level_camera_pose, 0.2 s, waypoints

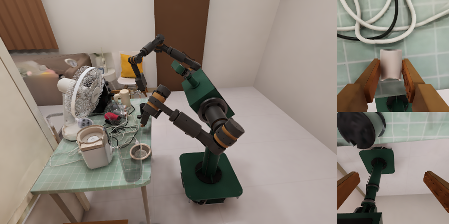R -176 616 1174, 31 95 1, -2 0 100, 72. L -191 763 952, -35 94 2, 7 1 100, 21. Base. Head 8 52. Camera 808, 0 56 83, 100 0 0
R456654543531595501498500600072 L452691488465594502507501600021 B500500500 E500500

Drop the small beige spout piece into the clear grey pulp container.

L452683483465594502507500600008 B500500499 E500499
